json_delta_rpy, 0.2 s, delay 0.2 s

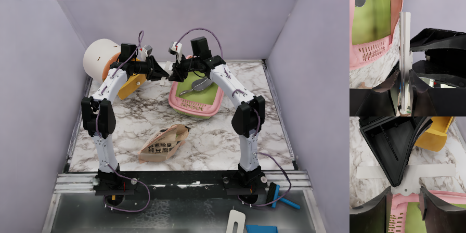R 441 31 256, 21 89 -41, 97 -23 -1, 44. L 438 60 256, 20 -93 -31, -5 -32 94, 16. Camera -175 10 951, 49 1 -87, -1 -100 -2

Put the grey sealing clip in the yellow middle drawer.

{"right": {"position": {"x": -0.2, "y": -0.6, "z": 0.1}, "grip": 0.00}, "left": {"position": {"x": -0.4, "y": 0.0, "z": 0.4}, "grip": 0.00}}
